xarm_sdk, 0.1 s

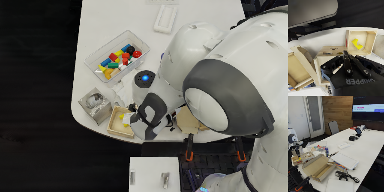R 323 284 137, 2 1 -100, 25 97 1, 0. Camera -10 293 1008, 45 -2 -89, -1 -100 1
arm.set_servo_cartesian([323.5, 283.9, 136.7, 179.2, 0.9, 165.8])
arm.set_gripper_position(4)

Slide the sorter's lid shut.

arm.set_servo_cartesian([325.3, 285.6, 131.0, 180.3, -0.1, 166.3])
arm.set_gripper_position(0)
